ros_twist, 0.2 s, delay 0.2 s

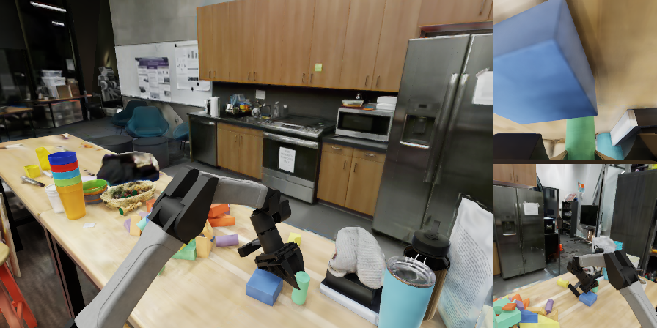R 399 -267 67, -19 -54 -82, 94 -34 1, 26. Camera -136 -382 556, 85 42 -33, 45 -89 1

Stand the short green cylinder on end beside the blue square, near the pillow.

twist: {linear: {x: -0.001, y: -0.002, z: -0.018}, angular: {x: 0.00, y: 0.00, z: 0.00}}
gripper: {position: 0.020}
